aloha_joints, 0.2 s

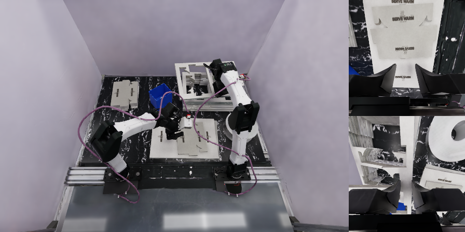R joints 13 121 126 -88 26 96, 437 -250 193, 22 -41 -89, -98 -13 -18, 34. L joints -47 93 64 -33 23 37, 215 9 96, 2 -59 -81, -100 -2 0, 60. Camera -191 35 956, 52 -2 -85, 0 -100 2
[-0.824, 1.623, 1.117, -0.574, 0.396, 0.641, 0.68, 0.222, 2.117, 2.207, -1.539, 0.449, 1.675, 0.39]

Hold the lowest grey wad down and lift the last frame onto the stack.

[-0.813, 1.653, 1.083, -0.556, 0.385, 0.659, 0.69, 0.185, 2.229, 2.245, -1.576, 0.510, 1.790, 0.00]
